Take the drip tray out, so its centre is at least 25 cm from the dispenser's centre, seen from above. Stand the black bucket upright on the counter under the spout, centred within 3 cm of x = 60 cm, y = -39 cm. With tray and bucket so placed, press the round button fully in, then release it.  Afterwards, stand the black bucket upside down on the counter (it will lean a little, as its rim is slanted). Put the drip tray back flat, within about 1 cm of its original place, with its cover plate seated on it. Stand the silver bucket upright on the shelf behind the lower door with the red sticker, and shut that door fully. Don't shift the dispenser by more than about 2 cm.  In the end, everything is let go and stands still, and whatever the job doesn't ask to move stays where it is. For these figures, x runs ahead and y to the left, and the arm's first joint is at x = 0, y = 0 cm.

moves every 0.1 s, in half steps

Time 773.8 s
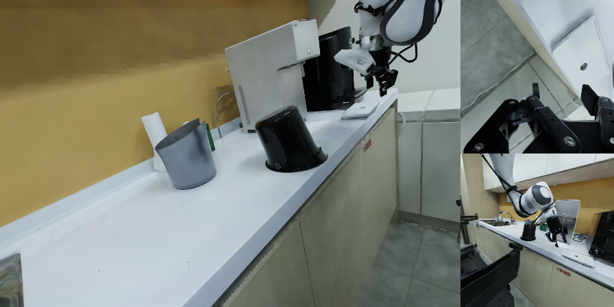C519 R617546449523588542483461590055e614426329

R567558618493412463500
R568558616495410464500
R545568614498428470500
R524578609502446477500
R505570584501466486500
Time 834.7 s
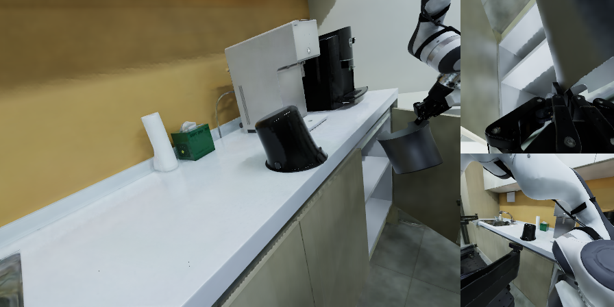C519 R664590466480583552402478497005e629459364

R501574538512500498495
R499578539512500498495
R494580542516498499495
R484586546518498501495
R490570534514498499495
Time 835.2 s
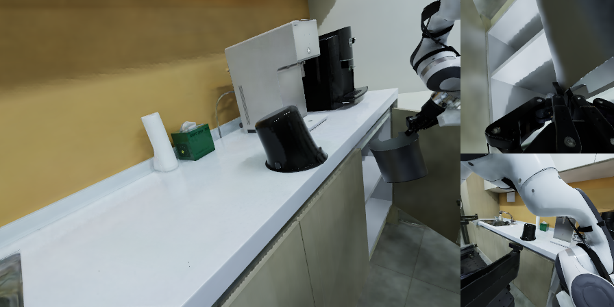C519 R660602474476576560403476492005e634471369

R481566538516500501495
R466558545519500503495
R456554549521500504495
R444554551523498506495
R438554552525498505495
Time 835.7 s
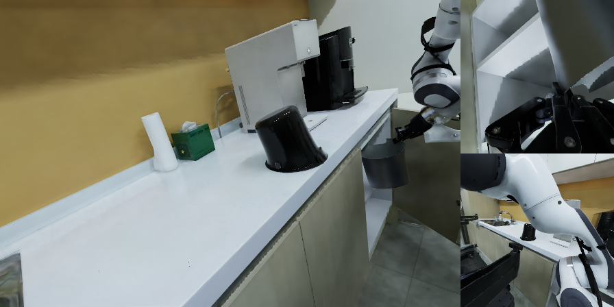C519 R652611484473565571404474487005e637483372

R443550545523498504495
R443556545521500502495
R441560545520500500495
R455552533514500499495
R451552531514500497495
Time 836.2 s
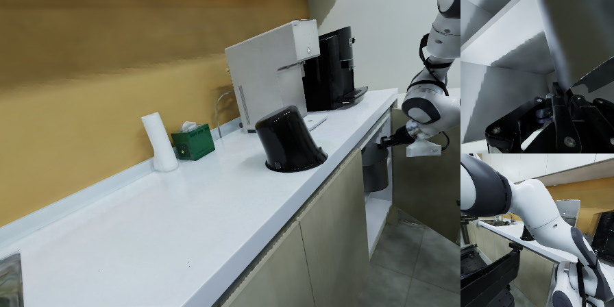C519 R642617492472554579405474483005e636495374

R445552533514500497495
R435544532516502499495
R430540529514502501495
R437536522513502502495
R448532516508500501495
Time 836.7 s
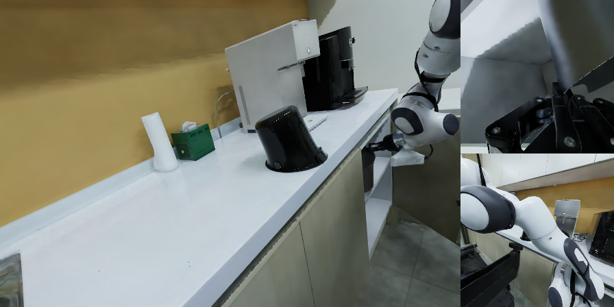C519 R632621499473544586405475483005e633504375

R457530512506500501495
R463528507504500499495
R466528504504500499495
R467528500
R471534497
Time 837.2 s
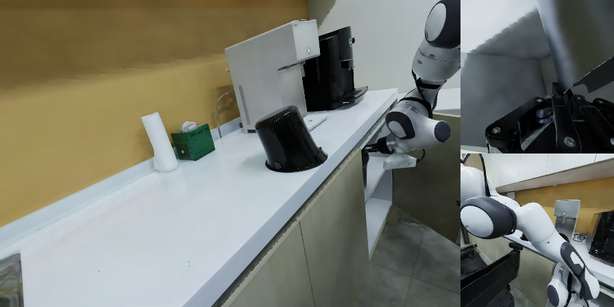C519 R628622502474540588404476483005e631508375

R473538495
R475540495
R476540492
R480536491e474522503
R482532489e476516502
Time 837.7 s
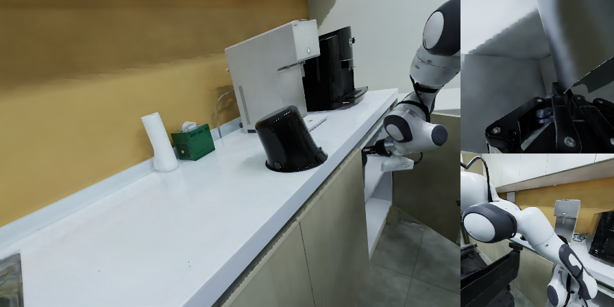C519 R627624503474539588404477483005e630511375

R482528489
R481524487
R483524487
R485524486
R489522486
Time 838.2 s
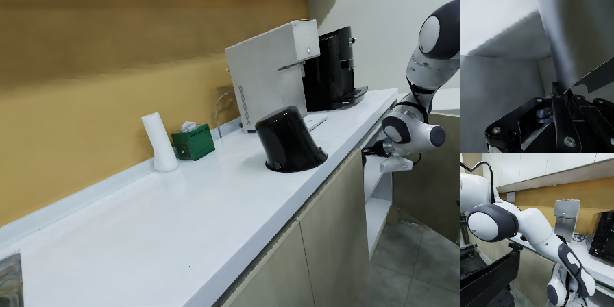C519 R625625503474540588404476482005e628512375

R492520487
R496518489
R498516490
R500514490
R500514490
R500514490
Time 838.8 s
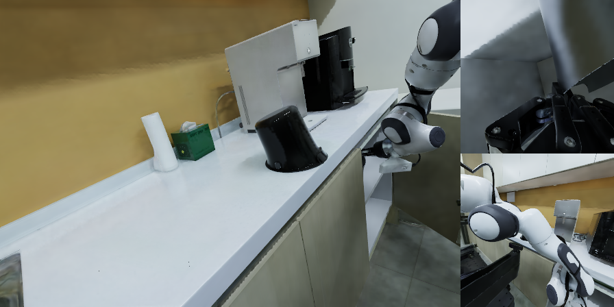C519 R625625503473540588405475482005e627512375

R500512490
R501512492
R501510492
R499508494
R499508494
R499508494
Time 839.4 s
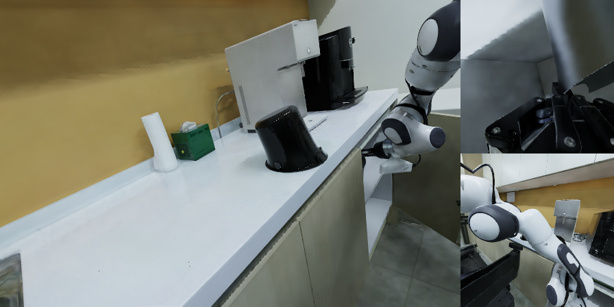C519 R625626503473540588405475482005e627513375

R499508494500498498516
R499508494500498498516
R499508494500498498516
R500496500500500500506
R504480509
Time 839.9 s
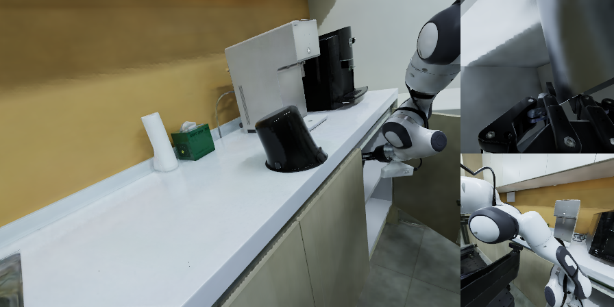C519 R624630500473542587405475482021e627514375

R504476511
R512468486
R519462458
R526456432500498498500
R533448415498500498500e526372499
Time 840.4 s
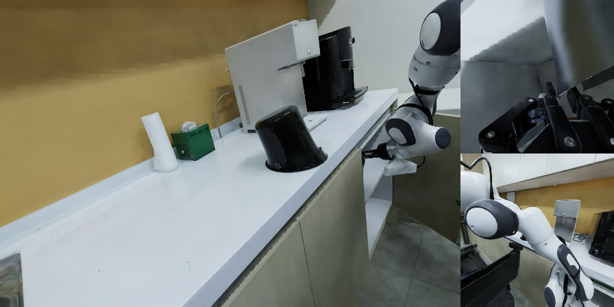C519 R627626498473541587405477481021e629508375

R557432404484494491495e517348495
R580420396468490483495
R600408394457484475490
R613402394446482471494
R613402394443482468490
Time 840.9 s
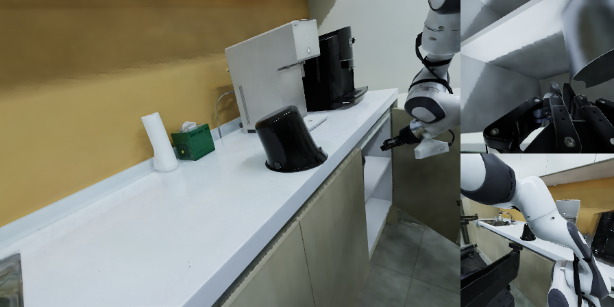C519 R645615485472561575404488474010e631487374

R611408394443482466495
R608418393443484466490
R606428393441486466495
R611438394439488467500
R611442398437488469500
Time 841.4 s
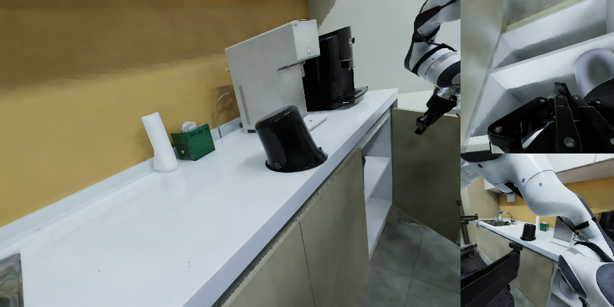C519 R670601469482588545408501461000e628471370

R614450404436490471500
R619454407434492472500
R625458416435494469500
R631460429435494469500
R635470438439492469500
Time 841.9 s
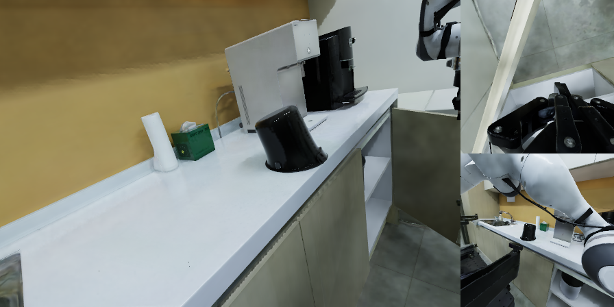C519 R691591452496600508412500453000e624469370

R636478446441492468500
R642496464454494472500
R647508481465496478500e594616511
R617544497479500488500e598614502
R589574506491502494500
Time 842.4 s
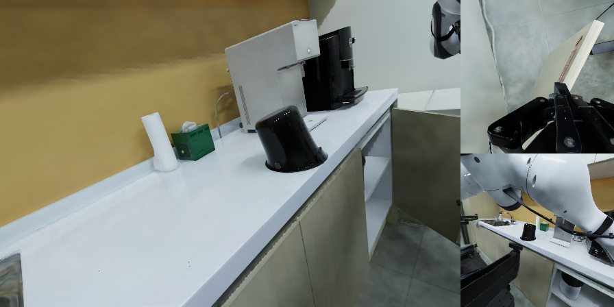C519 R719587442512597480415500448000e633482373

R545598514
R512610518502502502500
R494582521
R491552526
R495524527506504499500
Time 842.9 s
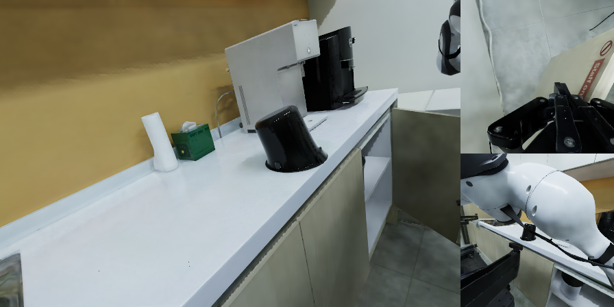C519 R722601441512597477415498447000e640494372

R499510527508506499500
R500508522508506499500
R499510518506506501500
R499512514506504501500
R498512511
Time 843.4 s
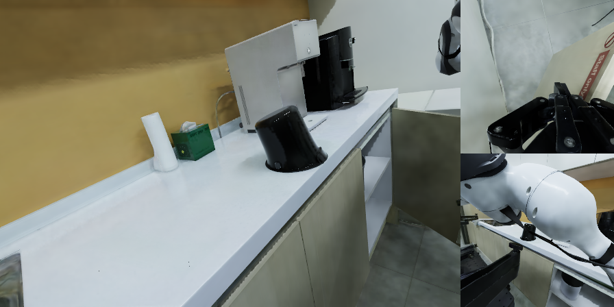C519 R722601443511597480414499448000e641495372

R499510506
R499506504
hold
hold
hold
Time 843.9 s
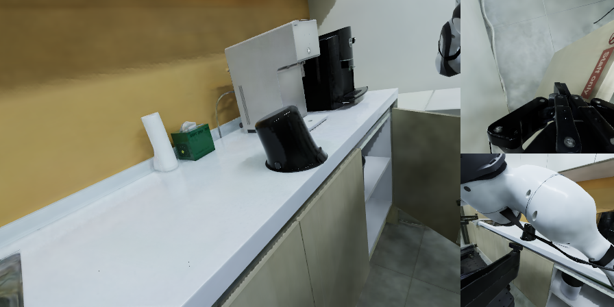C519 R722602444512597481414500449000e640495372

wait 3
R474500491
R448500485503500504500
R419500478507500507500
R393496469508500511500
R369488463511500516500
R346488457514500522500
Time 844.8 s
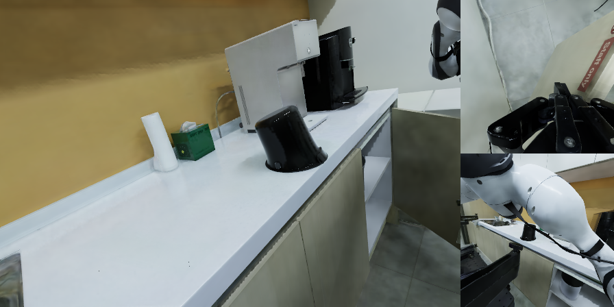C519 R712604445509599487413502451000e633488374

R335488455517498523500
R332486452519498525500
R334486449521496525500
R338484449523496524500
R341484452525496524500
